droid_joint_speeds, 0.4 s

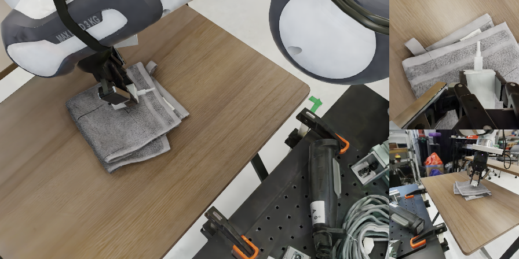R joints 4 52 10 -79 -18 108 -35, 621 91 56, -33 -23 -92, -81 57 14, 36. Camera 200 336 781, 34 -34 -88, -70 -71 0

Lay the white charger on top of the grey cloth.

[0.00, -0.01, 0.00, -0.01, 0.00, 0.00, 0.00, 1.00]
